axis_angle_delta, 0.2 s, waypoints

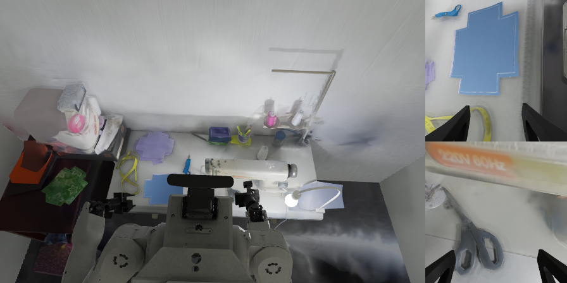R 353 -213 121, 72 15 -68, 19 -98 -1, 80. L 285 366 126, 40 -58 -71, -90 -9 -43, 50. Camera -100 -25 1420, 50 -1 -86, 3 -100 2

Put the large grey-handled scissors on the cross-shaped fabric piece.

right position: -0.4 0.4 -1.8; rotation: -0.30 0.34 0.89 5.0; gripper: 7.5
left position: 0.0 0.0 0.0; gripper: 5.1
